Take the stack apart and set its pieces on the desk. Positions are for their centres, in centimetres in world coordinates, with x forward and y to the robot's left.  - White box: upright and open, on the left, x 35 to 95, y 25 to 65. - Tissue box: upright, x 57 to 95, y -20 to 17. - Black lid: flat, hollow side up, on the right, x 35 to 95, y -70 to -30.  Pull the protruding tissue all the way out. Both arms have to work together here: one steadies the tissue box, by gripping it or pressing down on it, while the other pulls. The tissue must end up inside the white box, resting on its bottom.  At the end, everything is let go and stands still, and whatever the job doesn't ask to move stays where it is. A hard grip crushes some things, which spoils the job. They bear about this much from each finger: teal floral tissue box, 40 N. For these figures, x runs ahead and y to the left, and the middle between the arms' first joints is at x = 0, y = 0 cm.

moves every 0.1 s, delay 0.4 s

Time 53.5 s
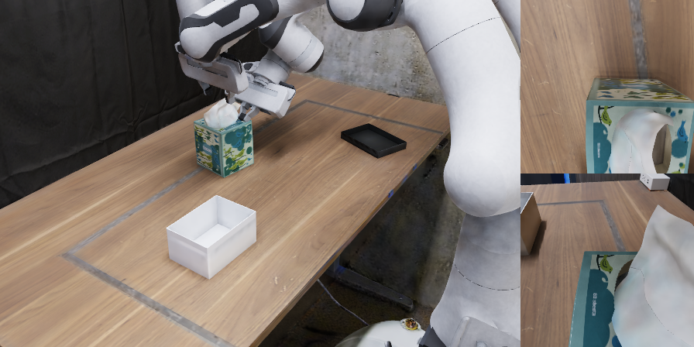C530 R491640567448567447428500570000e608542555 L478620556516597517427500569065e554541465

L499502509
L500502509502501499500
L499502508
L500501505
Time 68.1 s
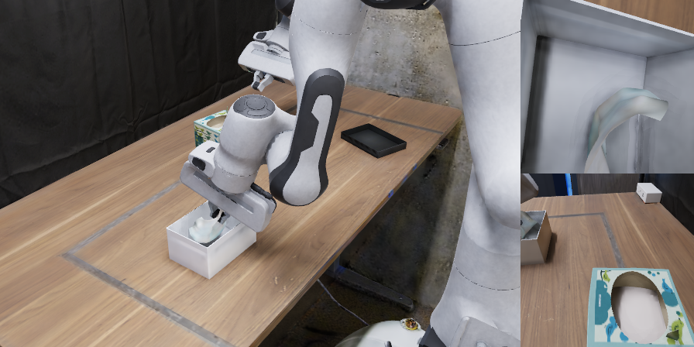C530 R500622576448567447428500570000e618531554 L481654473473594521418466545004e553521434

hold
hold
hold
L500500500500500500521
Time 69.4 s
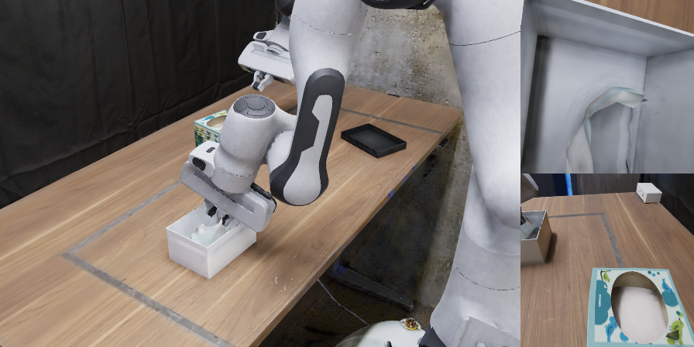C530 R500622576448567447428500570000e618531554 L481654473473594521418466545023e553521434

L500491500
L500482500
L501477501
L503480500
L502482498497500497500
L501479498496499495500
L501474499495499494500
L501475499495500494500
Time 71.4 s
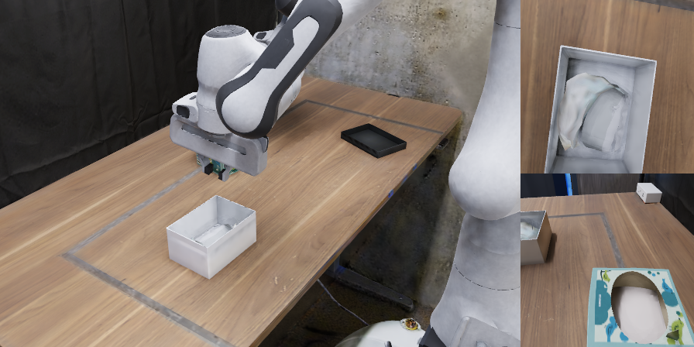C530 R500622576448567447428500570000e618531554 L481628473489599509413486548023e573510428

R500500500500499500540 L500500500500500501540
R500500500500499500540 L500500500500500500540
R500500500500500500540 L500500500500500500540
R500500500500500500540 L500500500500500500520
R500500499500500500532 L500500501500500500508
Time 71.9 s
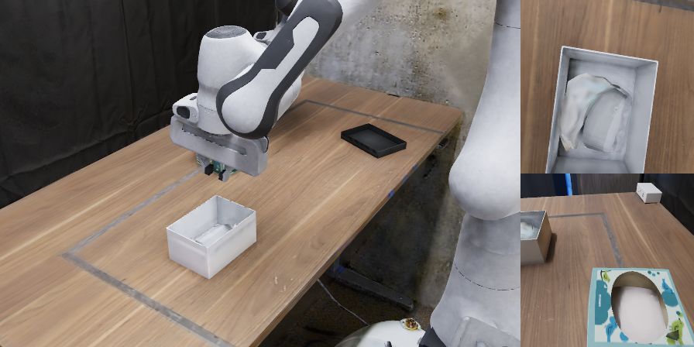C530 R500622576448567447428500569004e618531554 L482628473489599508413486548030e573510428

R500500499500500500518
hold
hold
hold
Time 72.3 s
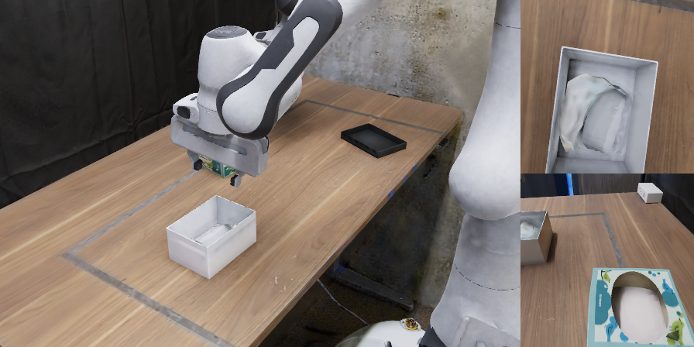C530 R500622576449567446428500569067e618531554 L482628473489599508413486548077e573510428

hold
hold
hold
hold
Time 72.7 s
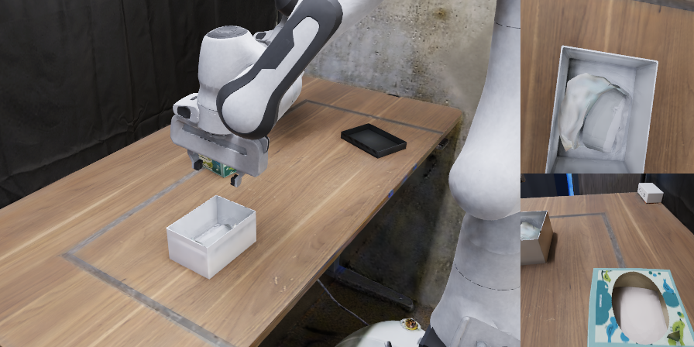C530 R500622576449567446428500569076e618531554 L482628473489599508413486548077e573510428

hold
hold
hold
hold
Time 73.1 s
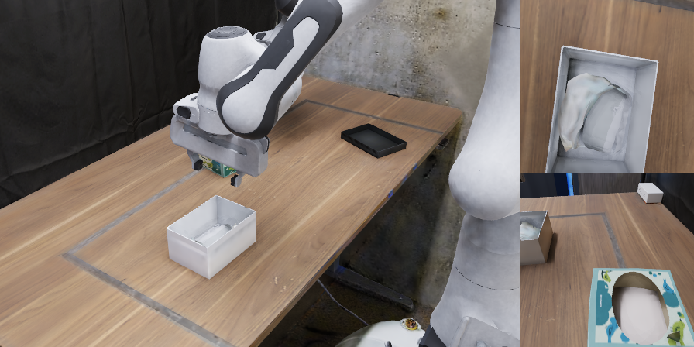C530 R500622576449567446428500569076e618531554 L482628473489599508413486548077e573510428

hold
hold
hold
hold
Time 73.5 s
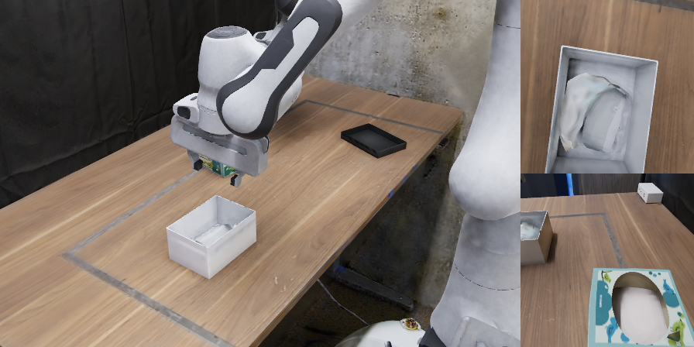C530 R500622576449567446428500569076e618531554 L482628473489599508413486548077e573510428

done
